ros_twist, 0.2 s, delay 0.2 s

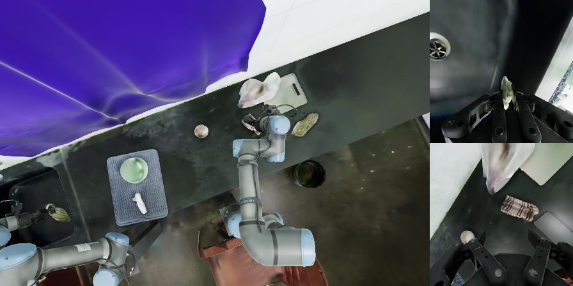R 453 -602 177, 24 15 -96, -68 -68 -28, 88. L 416 644 -16, -6 -61 -79, 27 -77 57, 19. Camera 309 -331 1444, 10 -4 -99, -36 -93 0

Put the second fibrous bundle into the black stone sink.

right_twist: {linear: {x: -0.051, y: -0.276, z: -0.046}, angular: {x: -0.09, y: 0.19, z: -0.30}}
right_gripper: {position: 0.087}
left_twist: {linear: {x: 0.000, y: 0.021, z: -0.147}, angular: {x: 0.00, y: 0.00, z: 0.00}}
left_gripper: {position: 0.000}
